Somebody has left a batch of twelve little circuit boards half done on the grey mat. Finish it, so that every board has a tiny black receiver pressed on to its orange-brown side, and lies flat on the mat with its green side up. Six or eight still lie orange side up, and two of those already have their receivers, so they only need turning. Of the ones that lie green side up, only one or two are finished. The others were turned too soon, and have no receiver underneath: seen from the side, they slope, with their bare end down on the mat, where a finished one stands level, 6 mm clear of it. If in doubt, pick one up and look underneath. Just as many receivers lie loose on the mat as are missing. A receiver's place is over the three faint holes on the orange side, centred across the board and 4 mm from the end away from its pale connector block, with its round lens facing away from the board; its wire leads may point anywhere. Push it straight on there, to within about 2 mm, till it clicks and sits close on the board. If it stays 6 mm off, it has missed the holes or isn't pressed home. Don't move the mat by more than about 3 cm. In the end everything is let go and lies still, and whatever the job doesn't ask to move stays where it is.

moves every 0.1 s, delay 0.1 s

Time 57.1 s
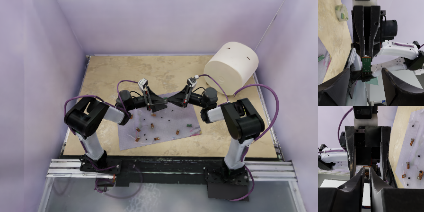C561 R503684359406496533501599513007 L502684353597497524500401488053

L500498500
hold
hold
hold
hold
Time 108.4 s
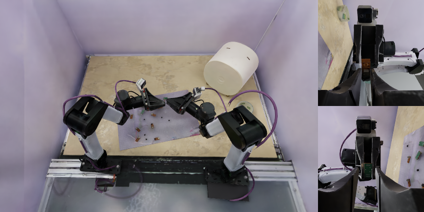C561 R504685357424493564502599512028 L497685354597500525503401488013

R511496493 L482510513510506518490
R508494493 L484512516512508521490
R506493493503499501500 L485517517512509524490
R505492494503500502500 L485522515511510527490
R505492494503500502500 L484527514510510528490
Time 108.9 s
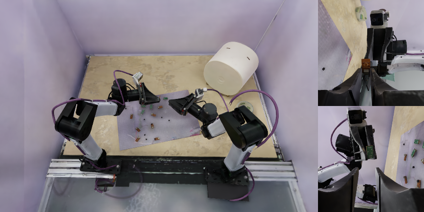C561 R506687356423494564503599512028 L492688362596519521524406475013

R505492495503500502500 L483528512509510529490
R504492495 L481530511509510530490
R503492496 L480533513508509531490
R502493497 L479539513507508531490
R501494499 L477541513506508532490
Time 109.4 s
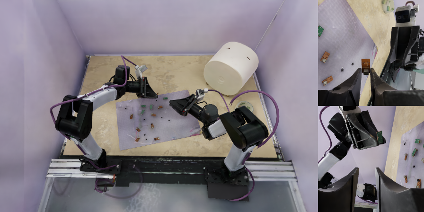C561 R507685355424492564502599514028 L489693369588545517547423458013

R501498500 L477540512507508532490
L479536514508509531490
L480533514509509531490
L481532514509510531490
L482531513508510531490
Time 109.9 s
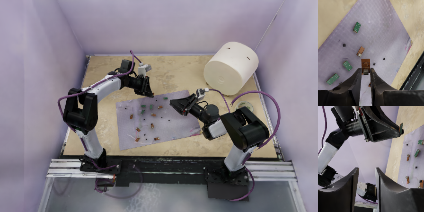C561 R507684355424491564501599515028 L482704376569570518566448446013

L482531513508509530490
L483530512508508529490
L484530510508508528490
L487529508507508526490
L489527507507507524490
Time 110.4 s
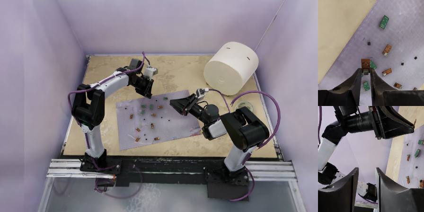C561 R507684355424491564501599515028 L479713380546586521573476436013

L490525505506506522490
L492522504505505519490
L493517504503504514490
L495514503502503511490
L495513503501503509490
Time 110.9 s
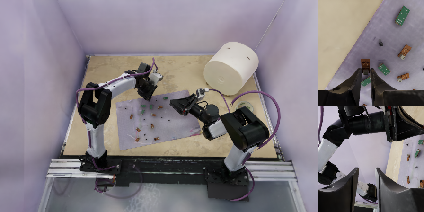C561 R507684355424491564501599515028 L477720380531592524572494431013

L497511503501503508490
L499512502500503507490
L500512501500503506490
L500510502500502504490
L500508503500502503490
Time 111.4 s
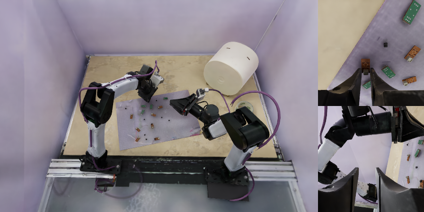C561 R507684355424491564501599515028 L476723380525594524572499430013

L501506503
L501507503
L501506503
L501506504
L501505504
L501505504
L502504504
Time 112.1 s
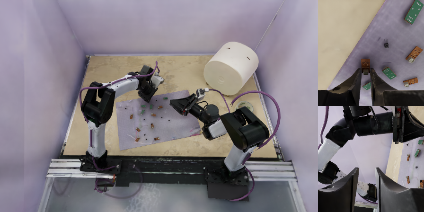C561 R507684355424491564501599515028 L476724380525594524572499430013

L502504504
L501503503
L501501502
hold
hold
